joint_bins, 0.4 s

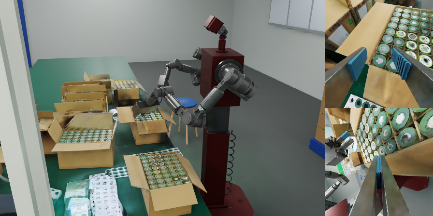R joints 113 -42 69 113 83 -68 -124, 328 -293 212, 30 69 -66, -25 -61 -76, 0. L joints -124 -101 149 -82 -23 61 -2, 481 -73 198, 34 -65 -68, -89 -45 -1, 45. Camera 527 1774 917, -10 -93 -34, -99 10 0

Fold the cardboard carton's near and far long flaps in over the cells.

108 144 152 112 152 126 97 0 128 130 104 132 112 125 115 66
